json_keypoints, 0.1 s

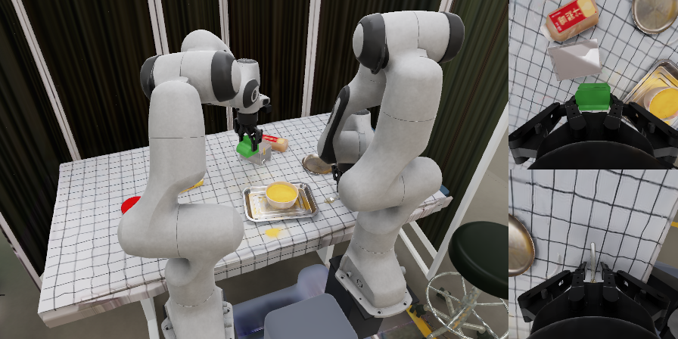R 313 -349 26, 0 -1 -100, -97 -22 0, 28. L 570 -64 123, 0 0 -100, -90 -44 0, 58. Camera -533 262 889, 75 -24 -61, -30 -95 0
{"right": {"points": [312.5, -347.0, 146.0, 336.5, -343.2, 26.1, 289.6, -353.9, 26.0]}, "left": {"points": [570.8, -63.6, 243.4, 535.3, -81.0, 123.6, 605.5, -46.6, 123.2]}}

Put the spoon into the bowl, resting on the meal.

{"right": {"points": [313.6, -345.5, 137.6, 337.7, -340.9, 17.7, 290.9, -351.8, 17.5]}, "left": {"points": [570.9, -63.8, 243.4, 553.3, -72.2, 123.5, 587.5, -55.4, 123.3]}}
